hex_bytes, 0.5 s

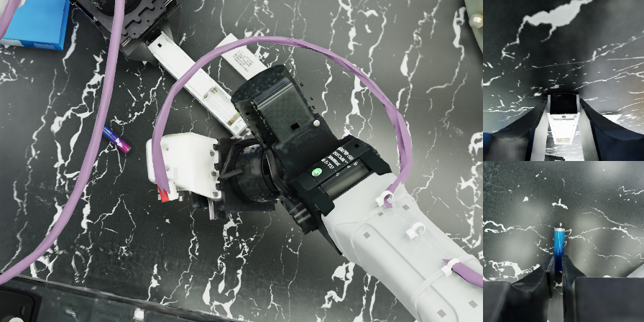R -30 747 70, -70 71 -6, -9 0 100, 9. L -101 753 244, 9 99 -8, 70 -1 71, 28. Camera 767, 0 99 13, 100 0 0

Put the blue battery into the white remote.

9328A56315D06F9AE7FFF800800800800800800BCF
